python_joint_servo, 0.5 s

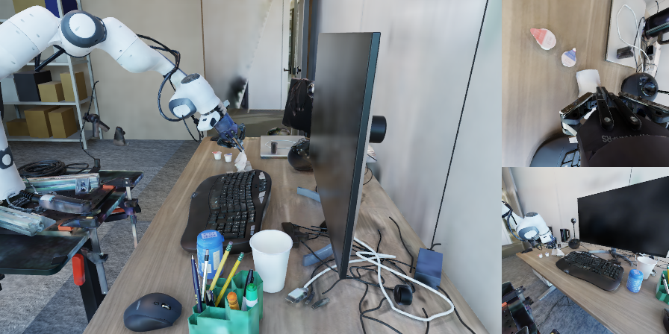R joints 51 56 -20 -87 58 170 65, 698 418 82, 48 29 -83, 83 17 54, 8. Camera 856 -878 513, -8 93 -36, 100 9 0
arm.servo_j([0.891, 0.970, -0.342, -1.516, 1.009, 2.971, 1.131])
arm.gripper.move(0.008)

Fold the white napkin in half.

arm.servo_j([0.860, 1.126, -0.363, -1.328, 0.973, 2.927, 1.178])
arm.gripper.move(0.000)
